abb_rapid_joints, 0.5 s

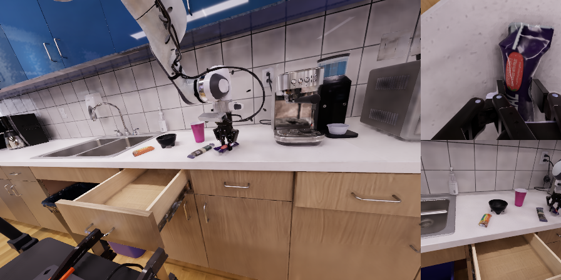R joints -14 42 0 -93 0 134 12, 669 -170 199, 0 0 -100, 48 88 0, 37. Camera 85 -306 432, 90 33 -30, 30 -94 -14
MoveAbsJ [-14.4,41.5,0.1,-92.9,-0.1,134.4,12.4], vmax, fine, tool0;
g_MoveTo 37.3;

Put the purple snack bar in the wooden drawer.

MoveAbsJ [-14.2,35.7,0.0,-94.2,-0.1,129.8,12.6], vmax, fine, tool0;
g_MoveTo 0.0;
